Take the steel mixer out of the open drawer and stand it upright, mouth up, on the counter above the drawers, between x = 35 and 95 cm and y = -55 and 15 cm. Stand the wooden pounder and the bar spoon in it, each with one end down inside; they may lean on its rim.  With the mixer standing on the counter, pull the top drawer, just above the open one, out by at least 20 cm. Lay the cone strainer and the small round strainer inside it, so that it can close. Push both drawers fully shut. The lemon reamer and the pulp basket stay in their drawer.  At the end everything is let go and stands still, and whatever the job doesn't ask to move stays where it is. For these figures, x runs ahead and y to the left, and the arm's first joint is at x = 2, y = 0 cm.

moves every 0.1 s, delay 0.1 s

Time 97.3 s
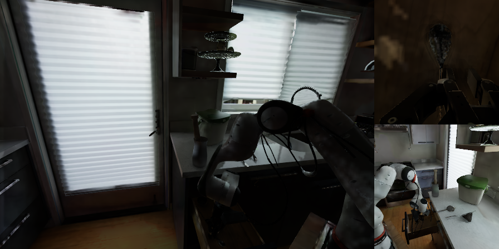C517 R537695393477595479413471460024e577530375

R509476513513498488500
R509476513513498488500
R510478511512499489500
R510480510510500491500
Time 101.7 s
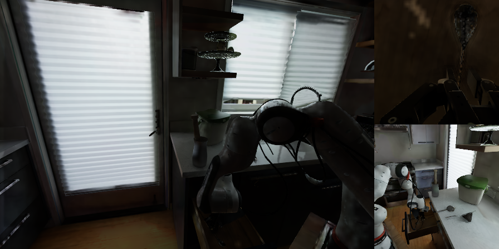C517 R541695400496600498411496454024e569530363

R496506499
R496505498
R497504498
R497504498
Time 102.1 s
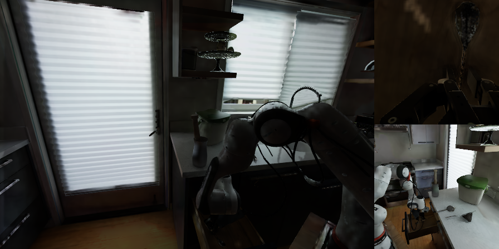C517 R541697401496600498411496454024e568532364

R497504498
R498503498
R498503498
R498503498
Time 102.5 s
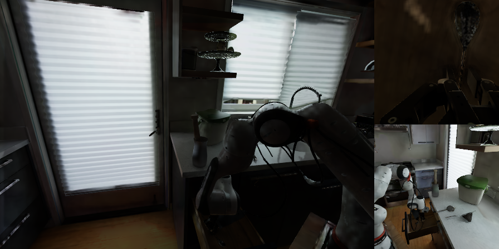C517 R541697401496600498411496454024e568533364

R498503498
R498503498
R498503498
R498503498
R498503498
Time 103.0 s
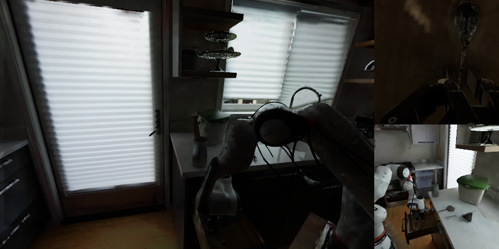C517 R541697401495600498411495454024e568533364

R498503498
R498502498498500501476
R498501498498500501476
R498501498498500501480
